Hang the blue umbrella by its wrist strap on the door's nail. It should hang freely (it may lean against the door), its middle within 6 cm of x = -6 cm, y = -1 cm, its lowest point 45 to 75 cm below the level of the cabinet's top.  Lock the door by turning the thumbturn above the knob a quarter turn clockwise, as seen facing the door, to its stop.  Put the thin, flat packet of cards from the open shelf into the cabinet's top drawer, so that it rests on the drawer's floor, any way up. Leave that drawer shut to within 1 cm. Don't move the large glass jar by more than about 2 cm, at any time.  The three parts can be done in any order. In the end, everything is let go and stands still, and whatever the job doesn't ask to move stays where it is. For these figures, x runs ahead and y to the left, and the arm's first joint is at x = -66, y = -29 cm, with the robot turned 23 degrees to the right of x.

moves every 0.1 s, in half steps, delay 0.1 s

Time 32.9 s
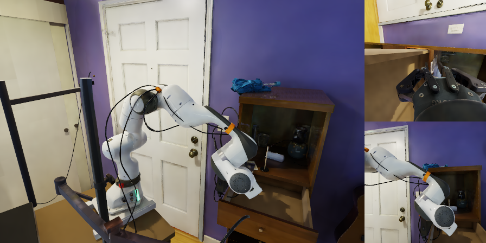C518 R576638468532541585512409539036e469544462

R537494493511512499500
R537492493509512500500
R538486491508510498500
R538480491507510497500
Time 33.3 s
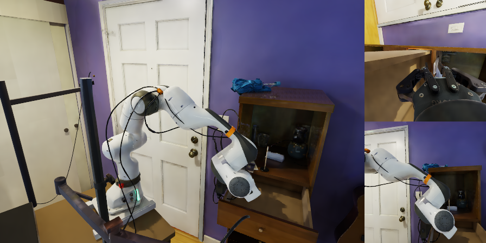C518 R576641468532540586514408537037e470545461

R538476491507510497500
R538476491507510497500
R538476491505510497500
R531478491505508497500
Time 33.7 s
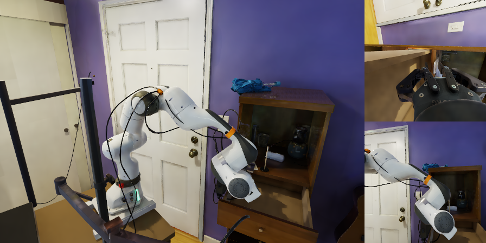C518 R577641468534539586515408536037e470546461

R526484494
R518490496
R511498499
R504502500
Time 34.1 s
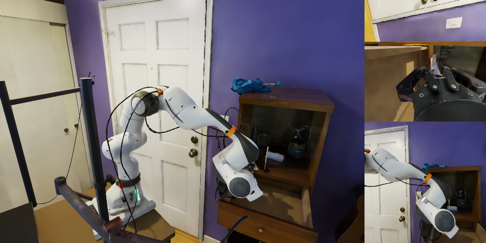C518 R580638467537537585515407534037e470546460

hold
hold
hold
hold
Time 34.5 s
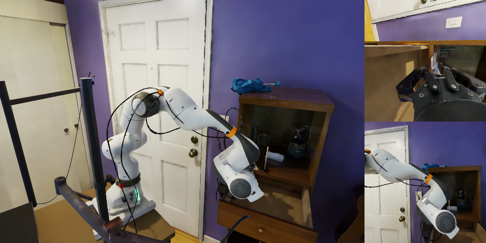C518 R581638467537537586515407533037e471546460

hold
R505502511
R511504523
R517508530
R517510532
R514512529498502501500
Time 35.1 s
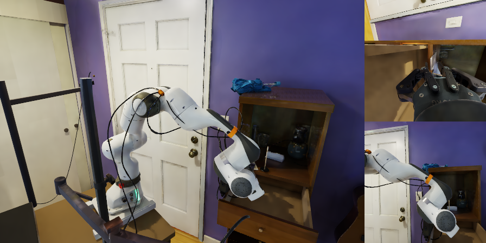C518 R582638469537536586515407533037e471546460

R510510520
R508508516
R506508517
R507510519
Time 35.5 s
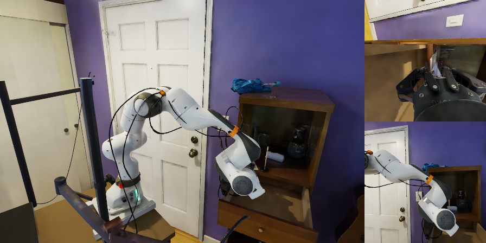C518 R584639472537536585515407533037e472547461

R508512521
R507512519
R504510513
R503510510
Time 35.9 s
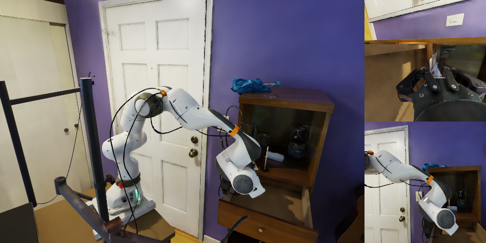C518 R586639474537536585516407533037e472547461

R501508506
R500508504
R498508505
R498508505
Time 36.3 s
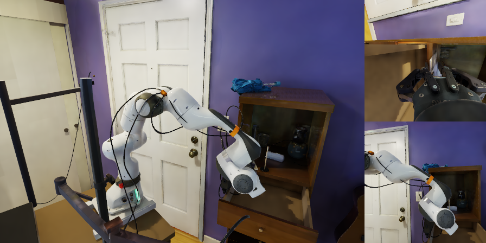C518 R586640475537537585516407533037e472547462

R497506504
R496504500
R496502497
R496500495
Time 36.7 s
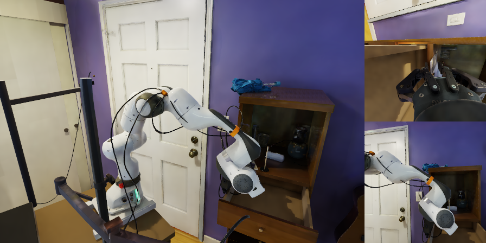C518 R586641476537537585516407533037e473547462

R496500495
R496500495
R496498497
R496498497
R496498497
R498498496
R498498496
R498498496499500498463
R498498496499500498463
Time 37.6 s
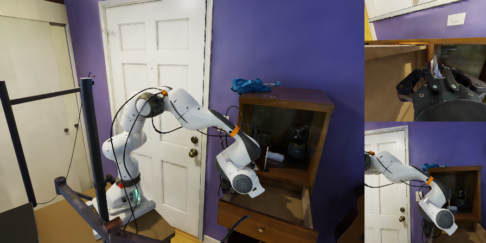C518 R586641476537537585516407533035e473547462

R498498496500500500467
R499498498500500500477
R499498498500500500487
R499500498498500501487
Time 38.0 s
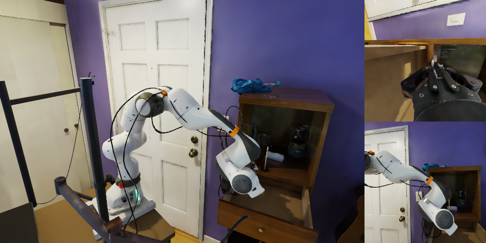C518 R586640475538536585515407533012e472547462

R499502498498500501488
hold
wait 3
R500486496
R499470494
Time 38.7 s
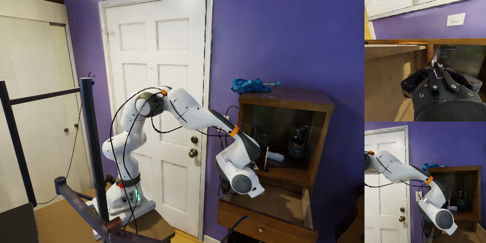C518 R586640475538536585514407533012e472546462

R498454492
R497444490
R490444478499502507490
R483446466499504512492
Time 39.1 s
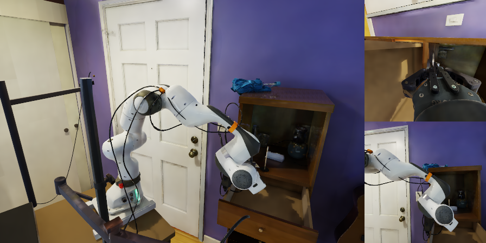C518 R586634474539537584511407535007e470545463

R475456443496508515494
R469462426493510519495
R471468441495508518500
R481470442495508518500
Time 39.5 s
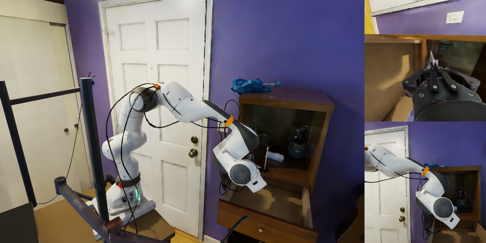C518 R584630465542541581514409539004e467542464

R490474447493508519496
R496480451493508519496
R500484467496506515496
R503486470496508515496
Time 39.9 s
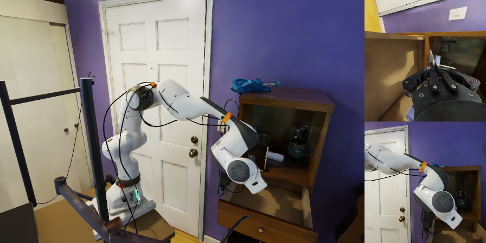C518 R583627456544546577519411542004e465541464

R505490473496508515496
R507490472496508515496
R506490475498506514496
R506490480498506514496
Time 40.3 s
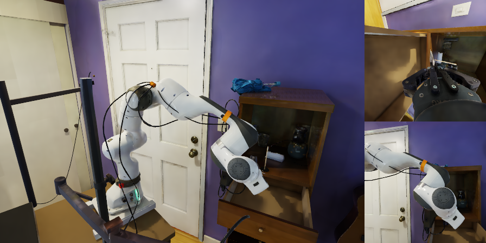C518 R583627450545550574522413545004e465541463

R507492481500506513496
R507494481500506513496
R507494481500506513496
R506496484500504513496
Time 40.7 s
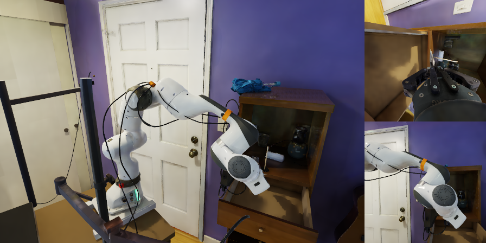C518 R584627448546552572524415546004e464541463

R506496490502504513496
R506496495502502513496
R505498497503502512496
R504498500503502512496
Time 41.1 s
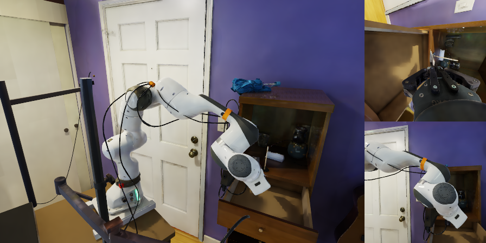C518 R584626446546553571524415547004e464541463

R504498500503502512496
R504498500503502512496
R505498502504502509496
R506498504503502507496
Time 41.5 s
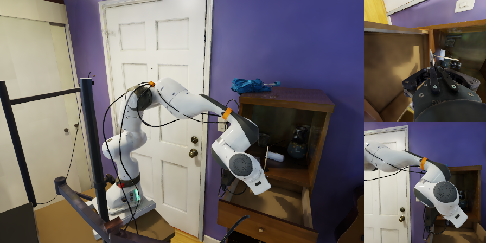C518 R584626446545554571527416547004e465541463

R503498505
hold
hold
hold
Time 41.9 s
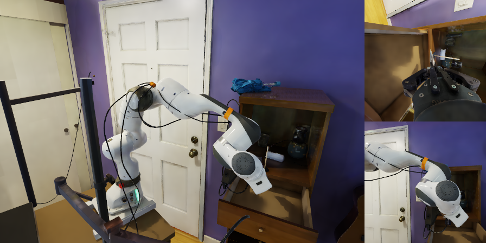C518 R585626446544555571530416546004e465542463

hold
hold
hold
hold
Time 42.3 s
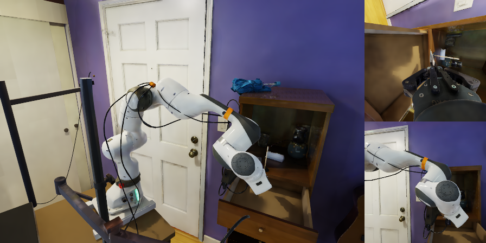C518 R585626446544555571530416546004e465542462

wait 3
R513526496495504503496
R530552492488508508496
R533558491486510509496
R546572498485510510496
R553578503485512510496
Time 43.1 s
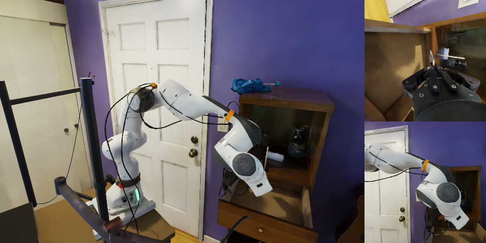C518 R586631446544558568533419548004e467543462

R558578519487510506496
R558574532491506504496
R554568538495504503496
R551562537496504502496
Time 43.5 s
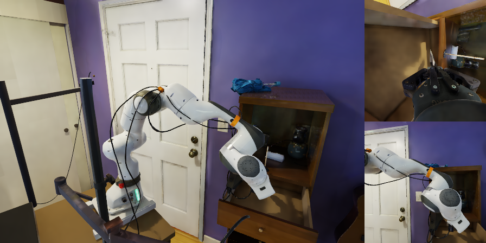C518 R593642450544563564537422551004e472546463

R543552530497506499496
R537544522497506499496
R531538514496508500514
R526534508492506502500
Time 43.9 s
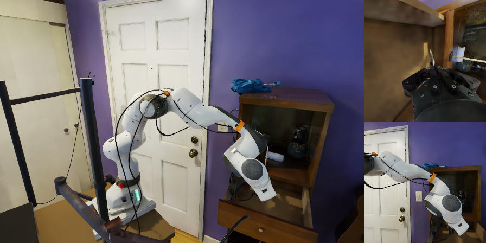C518 R597650456542565564538424553006e476549463

R521534501487506506507
R517534498481506511500
R511536495477506513504
R510538493474504515509
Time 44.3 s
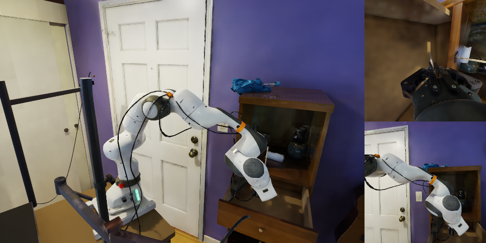C518 R598653457541569560540427556014e478550464

R506538490474504515515
R506540488475504517508
R502536481477504513510
R499532474481504511500
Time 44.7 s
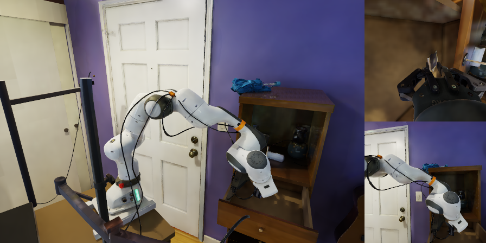C518 R598658457534579551546438564032e480551467

R493524463486504507500
R490518456491504504500
R490514456492504502500
R493512468494504501500
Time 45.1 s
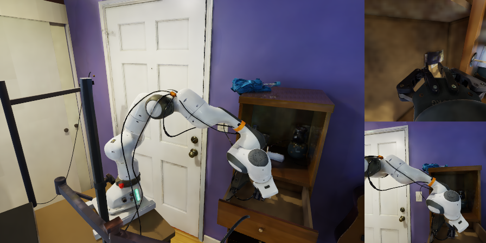C518 R597660452533582548548442566035e480551468

R494510474
R494510478
R491510478
R490510476
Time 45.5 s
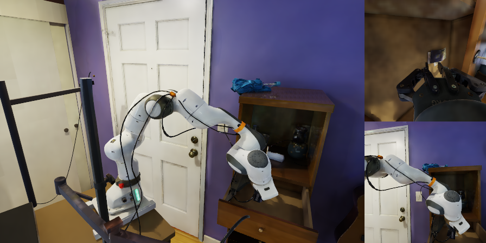C518 R596660450533582547549443566035e480551467

R488510475
R489510477
R490510485
R493510490
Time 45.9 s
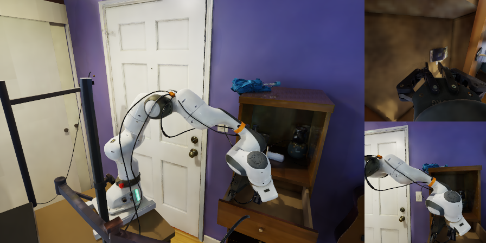C518 R595660447533582546550443565035e480551467

R493510495
R494510496
R494510496
R494508496
R494508496
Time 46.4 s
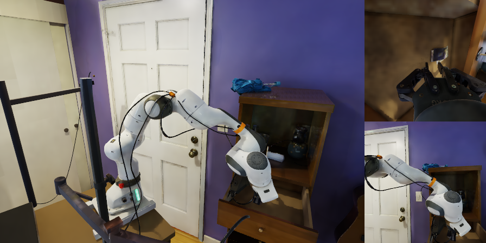C518 R595661446533582546550443565035e480551466

R495506498
R498504501
R499500503
hold
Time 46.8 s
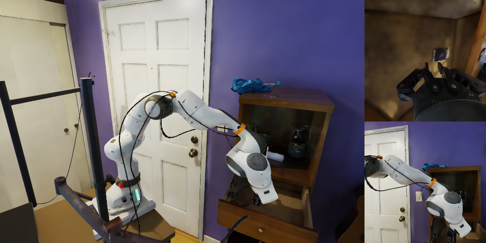C518 R594662446533583545549444567035e480551466

hold
hold
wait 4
R496450497
R495404494
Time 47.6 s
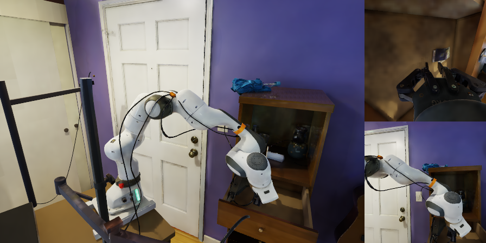C518 R594662446533583545549444567035e480551467

R492364488500498500500
R490342485499500498500
R482370476496492491500
R474408468494486483500
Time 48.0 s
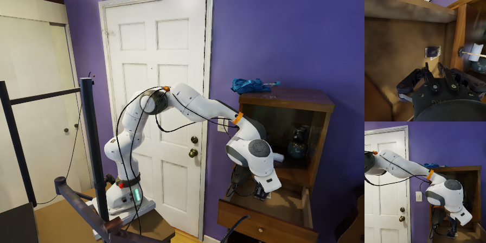C518 R594641444534582546545443569035e474546468

R466452457490476476500
R458482449490470469500
R455494448490466465500
R455492453491466462500
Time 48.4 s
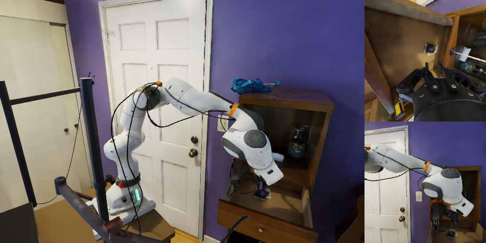C518 R590635437538580546530443576035e469542468

R457486456490464461500
R459480460489464459500
R461478461489464459500
R461478461490464456500
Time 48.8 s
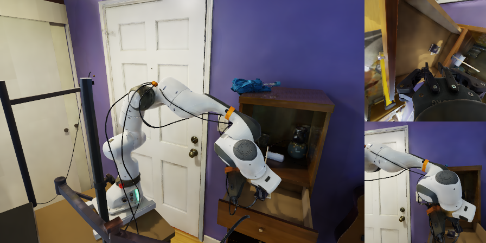C518 R583635427544575549501445584035e466542464

R463478460490464456500
R465480459490466456500
R466480457488466457500
R468482458488466457500
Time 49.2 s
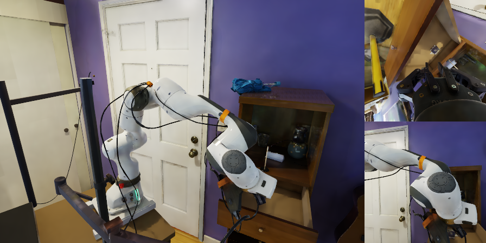C518 R577633420549570553478451584035e463541461

R470482457489464459500
R473484453489464459500
R479484448490464456500
R484486443490464456500
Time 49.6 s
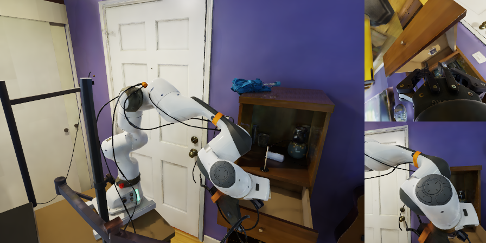C518 R570630414551564558454463581035e461542457

R487488440490464456500
R487488437490464456500
R489488436490464456500
R489488436489464454500
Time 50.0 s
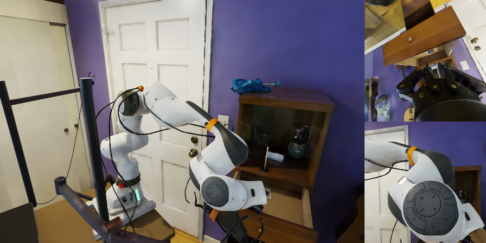C518 R563628406551557564433479572035e460545451

R495516444490470461493
R499542452493476468493
R509570467496484478482
R515588480499490485487
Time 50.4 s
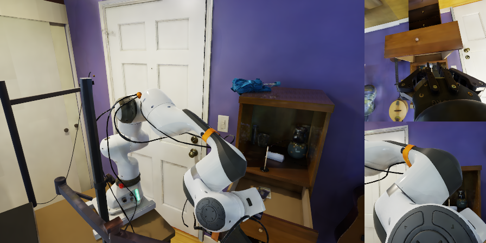C518 R559631399551552569422495562026e461550444

R519596489500494491490
R520570490501498493500
R522570485499500494486
R523574482497502495486
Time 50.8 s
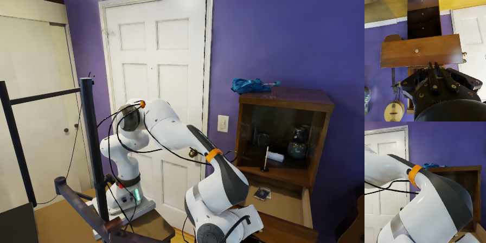C518 R558645400548550572418496558010e464557439

R522584481497504493490
R521570483497504495500
R521546483499504494500
R523520484499504494500
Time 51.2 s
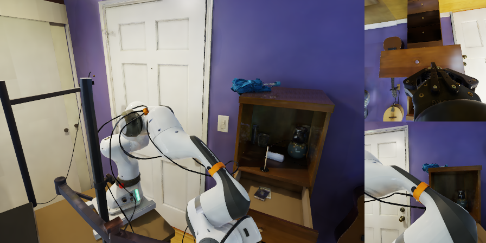C518 R558655400548551571418497557000e466561436

R534504501498504492500
R544496521497504493500
R550498538497504495500
R551500551497506495500
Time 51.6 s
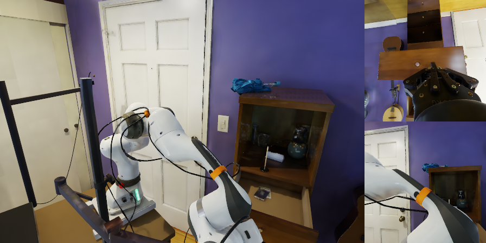C518 R561657401548550572418497557000e467562436

R551500569498506496500
R549496578498506496500
R537492562499506498500
R541492571499506498500
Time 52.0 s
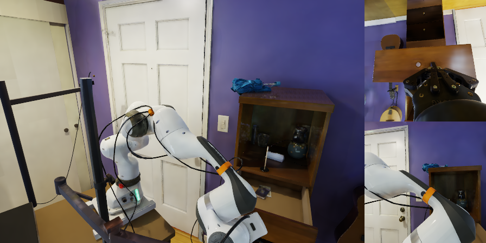C518 R567658409548550572418498557000e469561439

R545492578499506498500
R545492580499508498500
R550492589499508498500
R552492595499506498500
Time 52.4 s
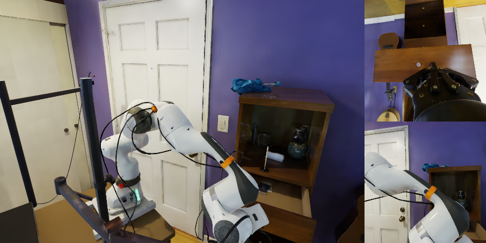C518 R573658420549550572418499557000e471558444

R547490588499506498500
R548490590499506498500
R549490592502508499500
R545490585502508499500
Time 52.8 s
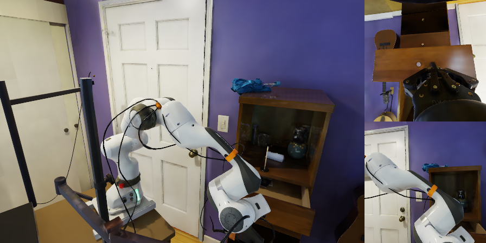C518 R579658431549550572417499556000e472556448

R547490588500508500500
R548490590500508500500
R545490585500508500500
R546490587501506502500
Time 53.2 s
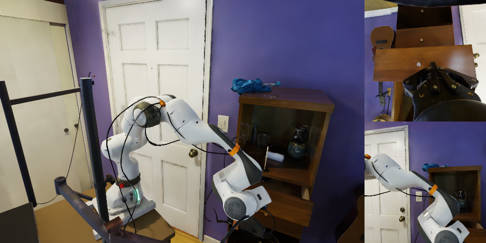C518 R585658442549550571418500557000e474554452

R544490583501506502500
R541490576501508502500
R534490561501508502500
R529490550501508502500
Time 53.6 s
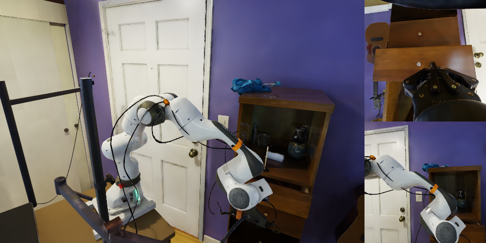C518 R591658453549550572417501556000e476553455

R524490541501508502500
R522490536503508501500
R520490532504508503500
R519490531502508504500
